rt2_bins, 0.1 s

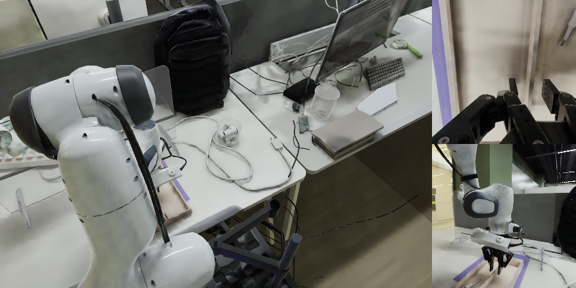R 437 -117 36, 0 9 -100, -6 99 9, 35. Camera -211 -25 981, 58 -33 -75, -50 -87 0

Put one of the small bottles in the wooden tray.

0 130 119 138 127 129 135 156
